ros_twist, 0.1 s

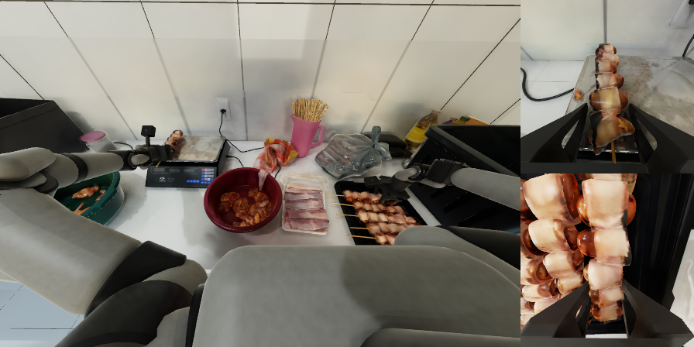R 421 -447 23, 0 10 -99, 99 -14 -2, 39. L 621 500 125, 87 0 -49, 0 -100 0, 64. Base. Camera 64 62 539, 70 -1 -71, 0 -100 1

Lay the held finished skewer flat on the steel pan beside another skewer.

right_twist: {linear: {x: 0.005, y: 0.034, z: 0.080}, angular: {x: 0.14, y: 0.00, z: -0.07}}
right_gripper: {position: 0.032}
left_twist: {linear: {x: -0.075, y: -0.028, z: 0.102}, angular: {x: 0.05, y: 0.07, z: -0.13}}
left_gripper: {position: 0.065}
cmd_vel: {linear: {x: 0.000, y: 0.000}, angular: {z: 0.00}}
